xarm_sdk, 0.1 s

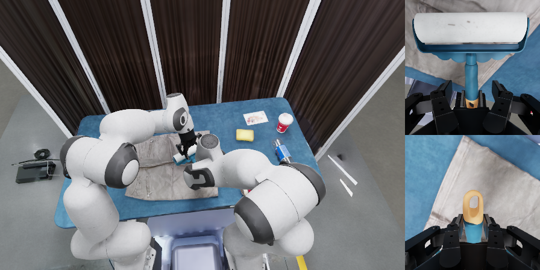R 348 -72 128, 14 8 -99, -49 87 0, 30. L 416 -34 160, -38 -22 -90, 50 -87 0, 60. Camera -164 -46 1181, 56 -3 -83, -6 -100 0
right.set_servo_cartesian([348.3, -71.9, 127.8, 179.8, 9.4, -150.7])
right.set_gripper_position(296)
left.set_servo_cartesian([415.9, -34.2, 160.4, -179.9, 26.1, 29.7])
left.set_gripper_position(597)

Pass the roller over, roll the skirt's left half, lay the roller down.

right.set_servo_cartesian([346.9, -72.5, 129.7, 179.9, 9.6, -150.6])
right.set_gripper_position(2)
left.set_servo_cartesian([406.3, -37.6, 135.7, -179.5, 26.8, 30.4])
left.set_gripper_position(600)
